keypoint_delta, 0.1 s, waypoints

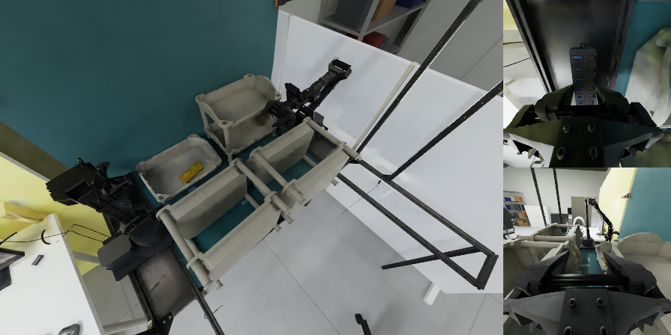R 72 563 633, -76 -5 -65, -65 -5 76, 74. L -623 829 388, 0 100 0, 78 0 62, 47. Camera 867, 0 83 56, 100 0 0

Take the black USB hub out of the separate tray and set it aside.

R500500500 L496517498466500471538501528
